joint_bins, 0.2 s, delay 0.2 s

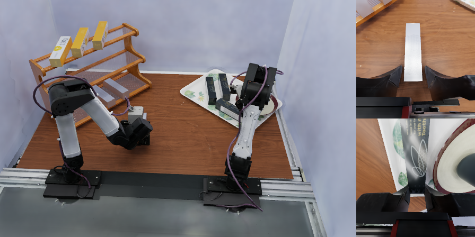R joints -18 111 73 -43 -22 -66, 362 -392 30, 26 29 -92, 76 -65 0, 37. L joints -65 94 26 17 -54 -44, 234 94 24, 89 1 -46, 1 -100 0, 66. Camera -719 -123 1005, 74 3 -67, 5 -100 1

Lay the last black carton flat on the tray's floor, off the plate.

128 128 128 128 128 128 159 128 128 128 128 128 128 76
